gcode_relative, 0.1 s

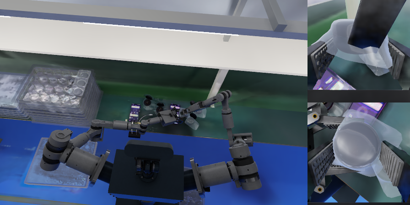R 456 -213 107, 13 44 -89, 46 -82 -34, 57. L 458 -202 87, 48 -81 -35, -86 -51 0, 56. Camera -178 -18 1249, 52 3 -85, 9 -100 2

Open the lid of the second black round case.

T1 G91 G1 X0.2 Y-0.8 Z2.6 A0.0 B0.0 C0.0 S55.1
T2 G91 G1 X0.2 Y0.5 Z-0.7 A-0.4 B0.7 C0.3 S44.3
